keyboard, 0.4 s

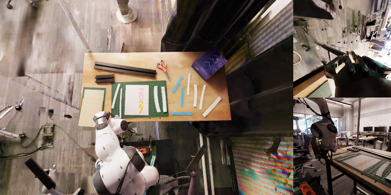R -369 1293 90, -71 71 4, -70 -71 5, 13. Camera 1308, 0 97 24, 100 0 0

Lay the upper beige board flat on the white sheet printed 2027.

> a2 r24 x12
